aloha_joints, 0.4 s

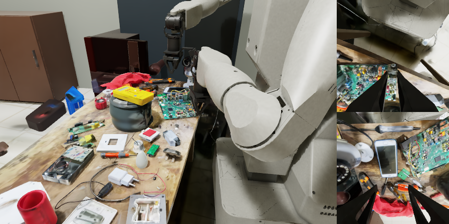R joints -60 -62 86 118 29 20 76, 427 -209 131, 0 -1 -100, 18 98 -1, 71. L joints 28 34 -75 -117 -56 3 90, 300 -3 26, 3 0 -100, -31 95 -1, 22. Camera 323 773 451, 11 -86 -49, -99 -13 0
[0.495, 0.596, -1.312, -2.044, -0.983, 0.060, 1.577, 0.24, -1.046, -1.077, 1.499, 2.067, 0.507, 0.353, 1.333, 0.79]

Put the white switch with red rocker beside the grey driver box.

[0.521, 0.605, -1.331, -2.037, -0.969, 0.087, 1.566, 0.41, -1.046, -1.077, 1.499, 2.067, 0.507, 0.353, 1.333, 0.81]
